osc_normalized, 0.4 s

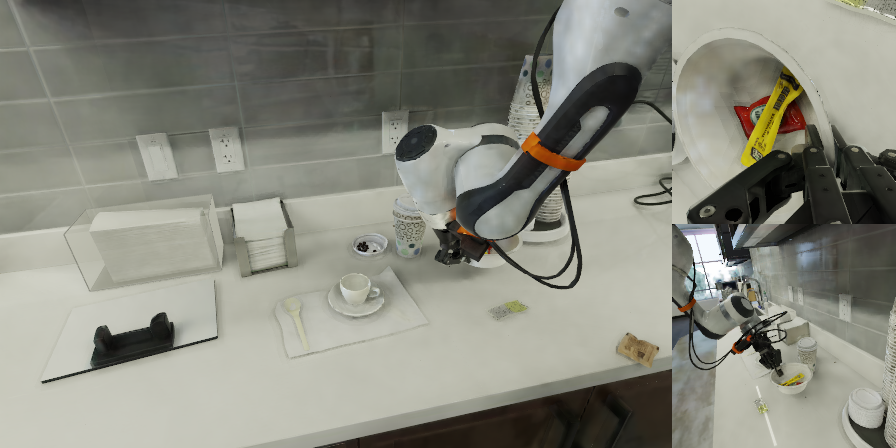R 557 -109 80, -1 -55 -83, -1 83 -55, 11. Camera 219 508 527, 69 -54 -48, -64 -77 -5

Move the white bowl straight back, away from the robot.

[0.096, -0.046, -0.142, 0.024, -0.001, -0.001, 0.76]
